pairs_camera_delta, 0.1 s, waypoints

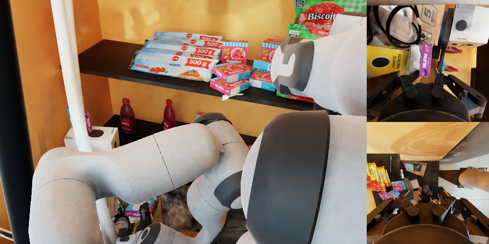R 308 88 763, 0 84 54, -35 51 -78, 85. L -131 328 1219, -7 -33 94, -16 -93 -34, 46. Camera 1264, 0 -84 -55

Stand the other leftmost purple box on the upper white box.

L: position x=-2 y=-5 z=-1 rotation rx=-0.1 ry=+0.1 rz=+0.4 grip=-1
